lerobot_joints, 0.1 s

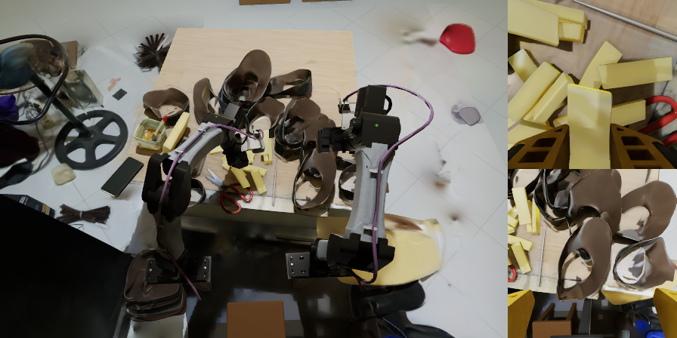R joints -13 77 97 -83 -6 -10, 276 -275 297, 46 1 -89, -2 -100 -2, 93. L joints -26 113 91 -57 14 51, 354 8 91, 5 -30 -95, -98 -20 1, 25. Camera -145 -29 963, 47 0 -88, -4 -100 -2
{"right_j1.pos": -12.8, "right_j2.pos": 77.5, "right_j3.pos": 97.2, "right_j4.pos": -83.2, "right_j5.pos": -5.9, "right_j6.pos": -10.1, "right_grip.pos": 100, "left_j1.pos": -26.3, "left_j2.pos": 113.1, "left_j3.pos": 90.7, "left_j4.pos": -57.0, "left_j5.pos": 14.4, "left_j6.pos": 50.6, "left_grip.pos": 27}

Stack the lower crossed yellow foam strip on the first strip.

{"right_j1.pos": -12.8, "right_j2.pos": 77.5, "right_j3.pos": 97.2, "right_j4.pos": -83.2, "right_j5.pos": -5.9, "right_j6.pos": -10.1, "right_grip.pos": 100, "left_j1.pos": -19.6, "left_j2.pos": 115.3, "left_j3.pos": 96.2, "left_j4.pos": -61.5, "left_j5.pos": 17.2, "left_j6.pos": 58.5, "left_grip.pos": 22}
